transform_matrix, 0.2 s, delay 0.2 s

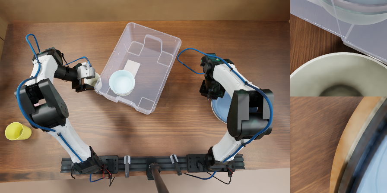R 288 -291 44, -17 -31 -94, -41 -84 35, 11. L 374 268 73, 6 -66 -75, -100 -10 1, 76. Camera 28 29 898, 30 0 -95, -2 -100 0
right matrix: 0.895 -0.411 -0.172 0.288 -0.445 -0.841 -0.306 -0.291 -0.019 0.351 -0.936 0.044; gripper: 0.011
left matrix: 0.075 -0.995 0.059 0.374 -0.743 -0.095 -0.663 0.268 0.665 0.006 -0.746 0.073; gripper: 0.076

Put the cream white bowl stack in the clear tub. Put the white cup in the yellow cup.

right matrix: 0.895 -0.411 -0.172 0.287 -0.445 -0.841 -0.306 -0.291 -0.019 0.351 -0.936 0.046; gripper: 0.000
left matrix: 0.087 -0.995 0.056 0.375 -0.741 -0.102 -0.664 0.280 0.666 0.016 -0.746 0.099; gripper: 0.062
